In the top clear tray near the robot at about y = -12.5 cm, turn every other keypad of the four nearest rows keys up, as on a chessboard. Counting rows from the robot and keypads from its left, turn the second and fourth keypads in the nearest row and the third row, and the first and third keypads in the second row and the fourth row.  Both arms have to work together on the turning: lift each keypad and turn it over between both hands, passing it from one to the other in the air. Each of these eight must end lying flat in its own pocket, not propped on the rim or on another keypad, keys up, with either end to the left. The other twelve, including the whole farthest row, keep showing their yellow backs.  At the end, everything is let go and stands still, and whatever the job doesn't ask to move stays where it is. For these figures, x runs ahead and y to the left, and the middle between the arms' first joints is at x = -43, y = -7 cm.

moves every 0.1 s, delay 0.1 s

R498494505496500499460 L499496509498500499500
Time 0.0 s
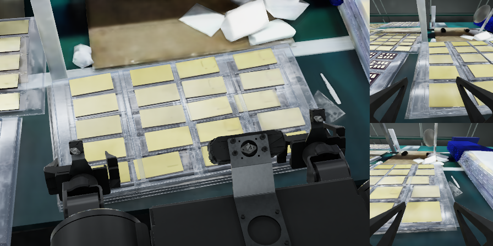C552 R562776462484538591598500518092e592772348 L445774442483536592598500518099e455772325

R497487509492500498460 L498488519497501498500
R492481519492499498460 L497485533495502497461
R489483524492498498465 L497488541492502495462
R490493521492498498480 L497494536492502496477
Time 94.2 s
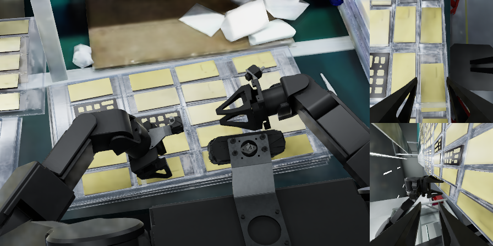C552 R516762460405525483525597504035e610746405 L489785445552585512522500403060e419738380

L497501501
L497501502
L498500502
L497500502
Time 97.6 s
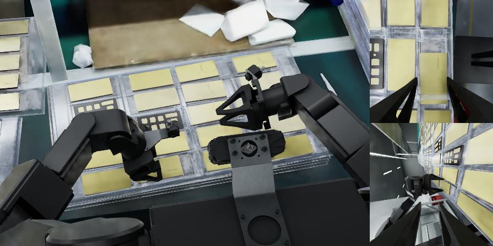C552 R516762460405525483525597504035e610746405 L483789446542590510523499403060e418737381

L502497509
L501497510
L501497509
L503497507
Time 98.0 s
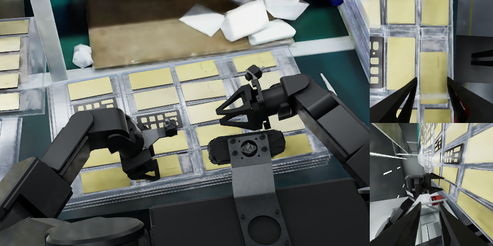C552 R516762460405525483525597504035e610746405 L482789447542590509523499403060e418736382

L504497506
L504497506
L504497506
L505497505
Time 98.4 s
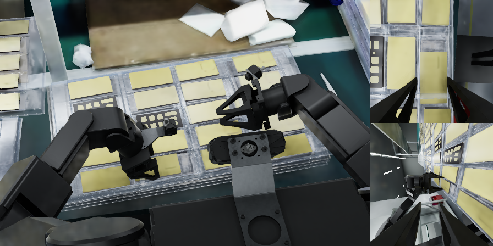C552 R516762460405525483525597504035e610746405 L482789447542590509523499403060e418736382

L505497505
L505497505
L510494506502500495500
L516492507503500491500
L518491506503500490500
L520489506503500490500
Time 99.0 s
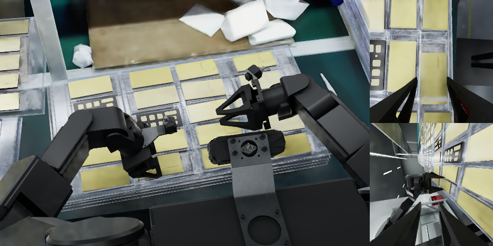C552 R516762460405525483525597504035e610746405 L485787448549587511523499403060e418736382

L514487506502500493500
L509486505501500497500
L505485501
L504486497501500499500
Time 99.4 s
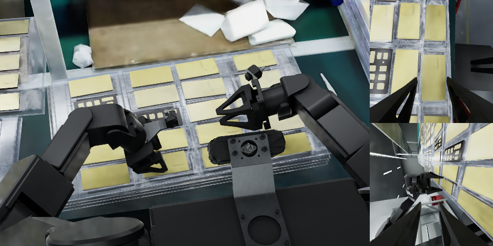C552 R516762460405525483525597504035e610746405 L487784449552585511525498403060e419737383

L505491496
L504497496
L501500498
L500503498
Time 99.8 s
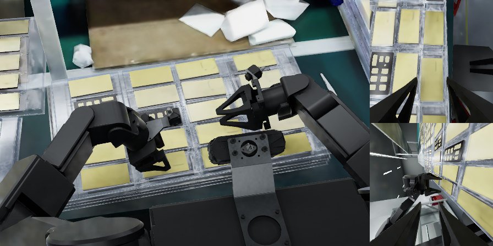C552 R516762460405525483525597504035e610746405 L488783449552584512524499403060e419737382

L500505496
L500505496
L500504497
hold
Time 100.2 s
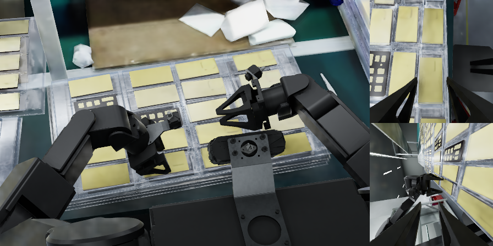C552 R516762460405525483525597504035e610746405 L489785448552584512524499403060e419738382

hold
hold
hold
hold
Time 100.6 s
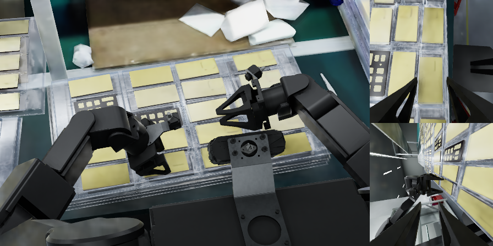C552 R516762460405525483525597504035e610746405 L488785448553584513525499403060e419738381

hold
hold
hold
hold
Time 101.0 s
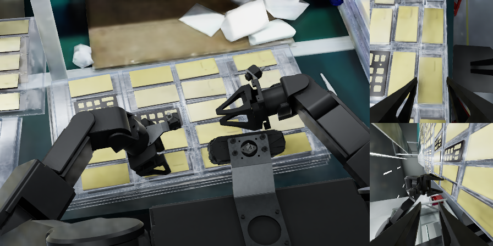C552 R516762460405525483525597504035e610746405 L489785448553584513525499403060e419738381

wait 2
L497501501500499502500
L494503501499498504500
L495503500499498503500
L496502499499499503500
L495504498499500504500
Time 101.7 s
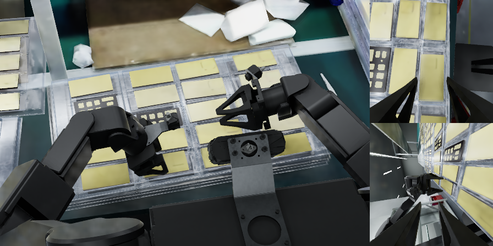C552 R516762460405525483525597504035e610746405 L486786448548587514527500404060e419738381

L497503498499501503500
L496502499499500504500
L495503499499500505500
L496502498499501503500
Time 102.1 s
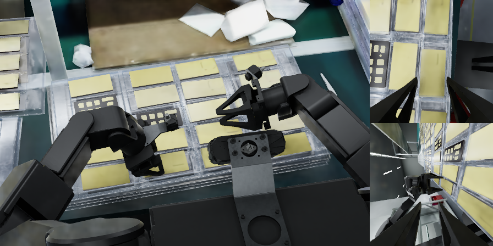C552 R516762460405525483525597504035e610746405 L484787448544589513528500404060e418738381

L496503498499501504500
L494503498498500505500
L495503497498501505500
L500500500500500500500
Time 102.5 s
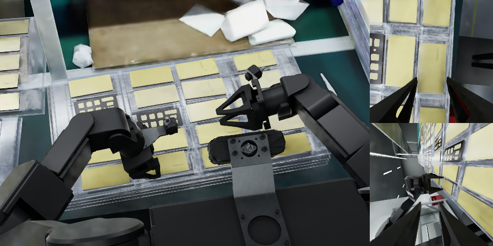C552 R516762460405525483525597504035e610746405 L482788447539591512528500404060e418737381

L500500500500500500500
hold
hold
hold
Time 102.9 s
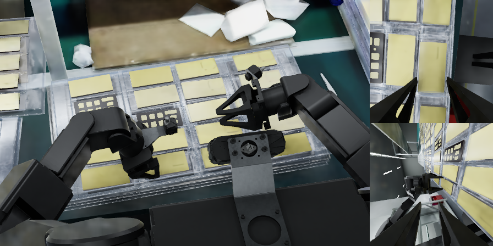C552 R516762460405525483525597504035e610746405 L482788447539591512528500404057e418737381

hold
L501500499500500500486
L501500499500500500486
L500500500500501500494
L500500500500500500494
L499500501500499500494
L500500500500500500504
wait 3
L500495503
L500490505
